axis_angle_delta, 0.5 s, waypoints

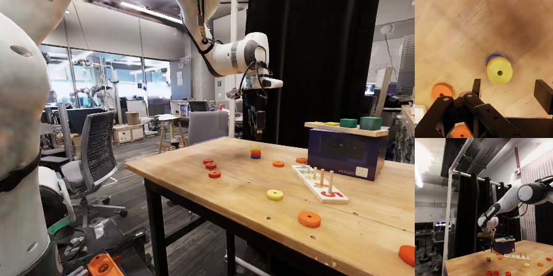R 676 148 81, 1 0 -100, 64 77 0, 62. Camera 65 -305 231, 63 75 -20, 76 -65 -3

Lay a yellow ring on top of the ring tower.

position: -0.6 -0.3 3.6; rotation: -0.62 0.78 -0.08 1.0; gripper: 6.2
